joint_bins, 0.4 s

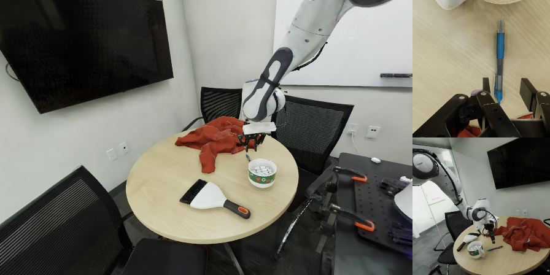R joints -4 34 -9 -121 8 155 33, 560 -129 85, 1 -1 -100, 80 60 0, 40. Camera 295 570 570, 54 -69 -47, -82 -56 -11

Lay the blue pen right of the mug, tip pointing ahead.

129 128 128 128 129 128 127 116
